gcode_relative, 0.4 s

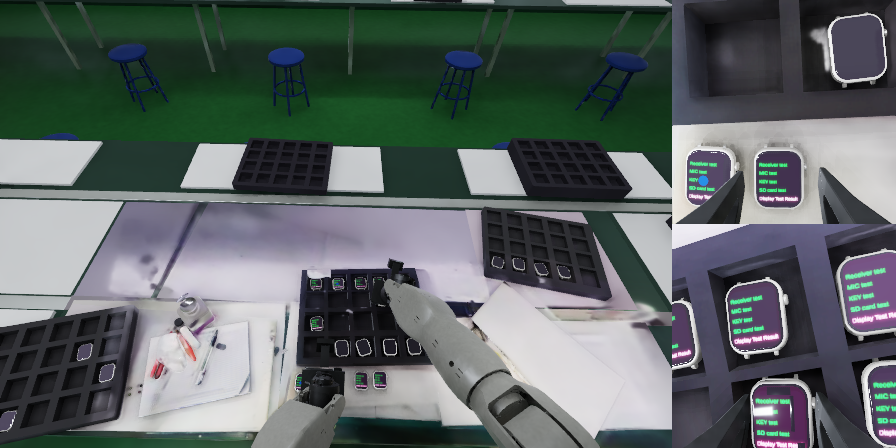R 626 -97 18, 36 7 -93, -20 -97 -15, 40. L 384 89 44, 41 3 -91, -4 -100 -6, 45. Base. Camera 157 62 976, 62 -1 -78, -1 -100 1

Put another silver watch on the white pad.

T1 G91 G1 X-0.9 Y1.2 Z-1.0 A0.2 B-0.3 C0.0 S27.6
T2 G91 G1 X-0.3 Y0.2 Z0.0 A0.0 B0.0 C0.0 S30.5
